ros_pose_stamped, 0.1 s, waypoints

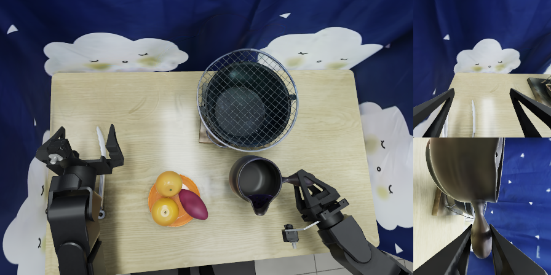R 299 -235 223, 90 37 -24, 23 9 97, 30. L 440 219 210, 93 -2 -36, -2 -100 0, 99. Camera 334 26 733, 14 -12 -98, -9 -99 10
right_pose: {position: {x: 0.2985, y: -0.2351, z: 0.2234}, orientation: {x: 0.440, y: 0.653, z: 0.512, w: 0.341}}
right_gripper: {position: 0.0304}
left_pose: {position: {x: 0.4398, y: 0.2191, z: 0.2104}, orientation: {x: 0.826, y: -0.008, z: 0.564, w: 0.007}}
left_gripper: {position: 0.0994}

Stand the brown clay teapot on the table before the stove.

right_pose: {position: {x: 0.2981, y: -0.2360, z: 0.1714}, orientation: {x: 0.431, y: 0.665, z: 0.513, w: 0.328}}
right_gripper: {position: 0.0000}
left_pose: {position: {x: 0.4400, y: 0.2191, z: 0.2108}, orientation: {x: 0.825, y: -0.008, z: 0.564, w: 0.007}}
